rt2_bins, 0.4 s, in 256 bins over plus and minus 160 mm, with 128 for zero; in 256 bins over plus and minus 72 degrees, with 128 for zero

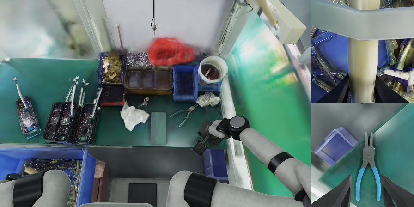R 315 -326 308, 0 0 -100, 65 76 0, 38. L 134 452 94, 0 -3 -100, -91 42 -1, 30. Camera 79 -97 1108, 46 1 -89, 1 -100 0

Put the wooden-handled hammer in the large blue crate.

0 127 130 127 128 128 128 142 129 128 114 128 128 128 255
